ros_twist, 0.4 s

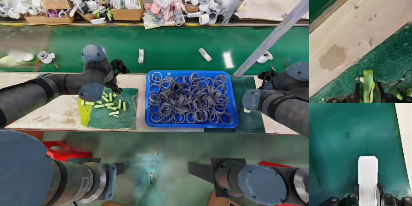R 361 -505 15, 0 0 -100, -30 -95 0, 27. L 420 218 35, 0 0 -100, -64 -77 0, 28. Camera 76 -1 755, 36 1 -93, 0 -100 -1

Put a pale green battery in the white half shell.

right_twist: {linear: {x: 0.000, y: 0.000, z: 0.000}, angular: {x: 0.00, y: 0.00, z: 0.00}}
right_gripper: {position: 0.000}
left_twist: {linear: {x: -0.002, y: -0.001, z: 0.002}, angular: {x: 0.00, y: 0.00, z: -0.01}}
left_gripper: {position: 0.000}
